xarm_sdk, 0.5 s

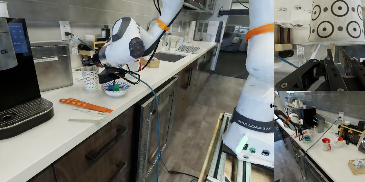R 702 121 136, 92 -15 -36, 16 99 -1, 19. Camera 87 641 336, 48 -78 -40, -84 -54 5
arm.set_servo_cartesian([702.3, 121.0, 135.8, -178.7, 68.9, 172.3])
arm.set_gripper_position(180)

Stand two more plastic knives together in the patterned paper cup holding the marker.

arm.set_servo_cartesian([699.6, 125.5, 134.9, -179.5, 70.0, 172.1])
arm.set_gripper_position(254)
